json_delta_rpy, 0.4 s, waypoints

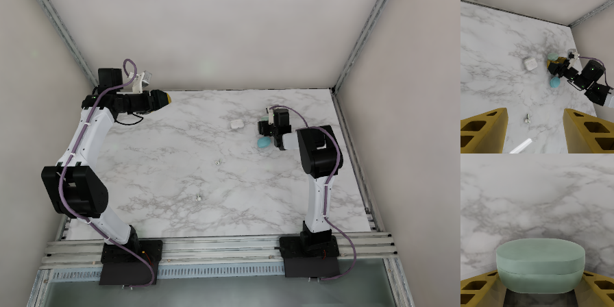R 537 -218 12, 79 14 -60, 17 -99 0, 56. L 439 182 273, 48 -71 -51, -29 -68 67, 45. Camera -147 -17 938, 50 -2 -87, -3 -100 1

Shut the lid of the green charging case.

{"right": {"position": {"x": 7.8, "y": -3.9, "z": -5.8}, "rotation": {"roll": -0.3, "pitch": -1.3, "yaw": -1.3}, "grip": 0.17}, "left": {"position": {"x": -0.1, "y": -0.6, "z": 0.8}, "rotation": {"roll": -0.2, "pitch": -0.2, "yaw": -0.2}, "grip": 0.48}}
